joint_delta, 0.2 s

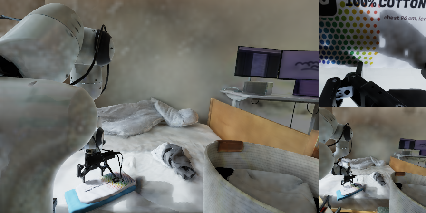R joints 37 47 2 -121 -7 169 -24, 409 344 20, 0 1 -100, -94 34 1, 88. Camera -76 -296 562, 86 47 -18, 49 -87 6

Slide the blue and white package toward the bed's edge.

R475471494430476535461500
